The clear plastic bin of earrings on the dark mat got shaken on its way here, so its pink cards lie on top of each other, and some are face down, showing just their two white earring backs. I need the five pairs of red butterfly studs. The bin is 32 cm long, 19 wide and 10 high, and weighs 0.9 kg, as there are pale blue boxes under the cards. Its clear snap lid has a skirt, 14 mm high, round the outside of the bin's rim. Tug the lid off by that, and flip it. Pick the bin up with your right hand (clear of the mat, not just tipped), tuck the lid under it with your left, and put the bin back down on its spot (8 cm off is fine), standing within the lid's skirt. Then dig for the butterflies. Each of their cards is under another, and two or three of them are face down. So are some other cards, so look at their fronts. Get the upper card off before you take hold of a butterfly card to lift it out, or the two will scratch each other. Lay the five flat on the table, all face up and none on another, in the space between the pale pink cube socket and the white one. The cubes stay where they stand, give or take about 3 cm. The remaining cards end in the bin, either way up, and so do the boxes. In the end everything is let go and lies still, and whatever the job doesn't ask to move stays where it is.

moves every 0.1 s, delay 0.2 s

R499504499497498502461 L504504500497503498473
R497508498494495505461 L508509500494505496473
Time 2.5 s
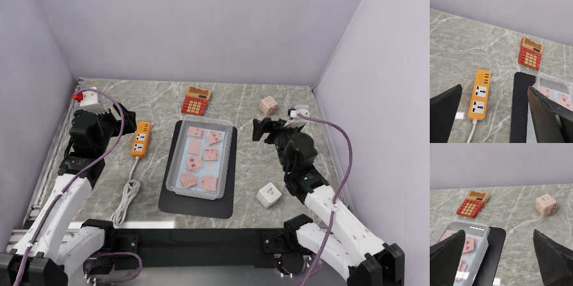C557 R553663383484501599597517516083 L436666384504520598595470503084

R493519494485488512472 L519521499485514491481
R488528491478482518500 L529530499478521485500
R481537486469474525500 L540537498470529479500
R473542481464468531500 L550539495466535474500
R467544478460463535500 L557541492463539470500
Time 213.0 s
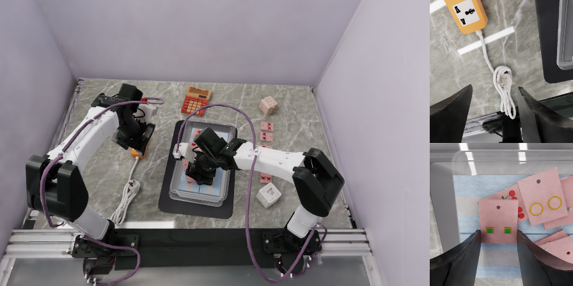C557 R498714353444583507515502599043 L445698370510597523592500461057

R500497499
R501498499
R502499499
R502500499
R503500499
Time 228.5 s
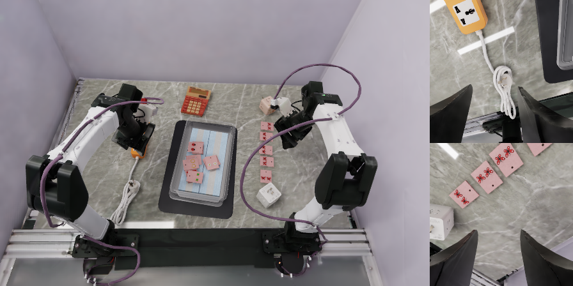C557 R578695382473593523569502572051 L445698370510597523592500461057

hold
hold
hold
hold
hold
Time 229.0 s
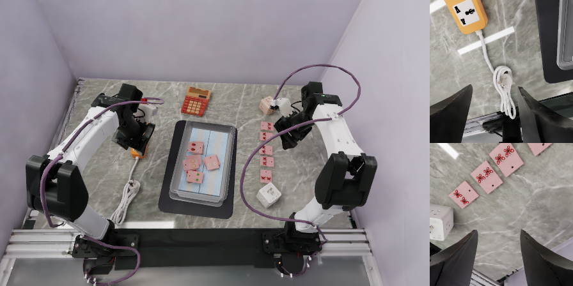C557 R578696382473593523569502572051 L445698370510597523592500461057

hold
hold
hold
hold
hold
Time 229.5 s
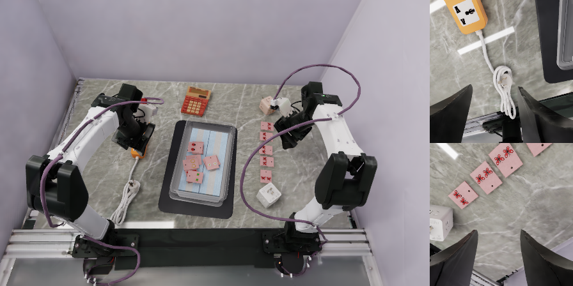C557 R578696382473593524569502572051 L445698370510597523592500461057

hold
hold
hold
hold
hold
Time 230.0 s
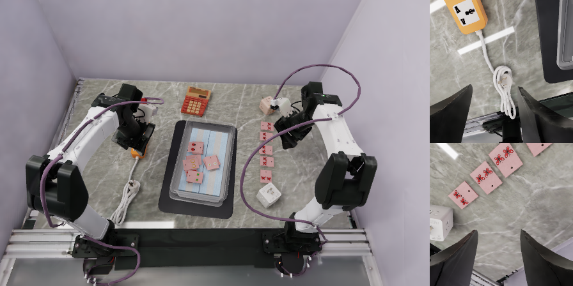C557 R578696382473593524569502572051 L445698370510597523592500461057

hold
hold
hold
hold
hold
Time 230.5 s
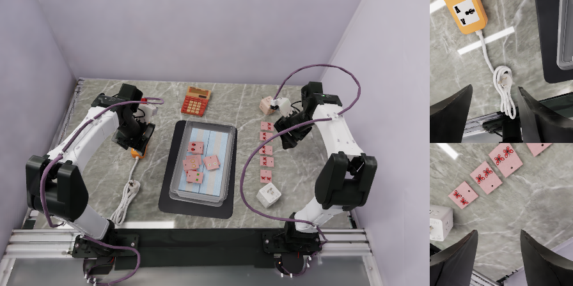C557 R578696382473593524569502572051 L445698370510597523592500461057

done
